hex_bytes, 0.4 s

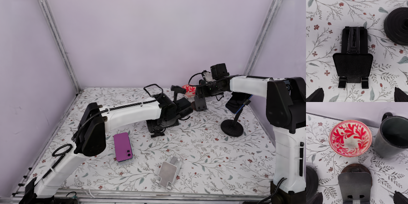R 281 539 718, -14 72 68, 97 -3 23, 93. L 23 563 516, -14 79 60, 97 -2 25, 93. Camera 668, -1 64 77, 100 2 0

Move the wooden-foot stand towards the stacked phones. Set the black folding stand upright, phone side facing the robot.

7FD8087FE7FA8008060258167FF81180A811802017
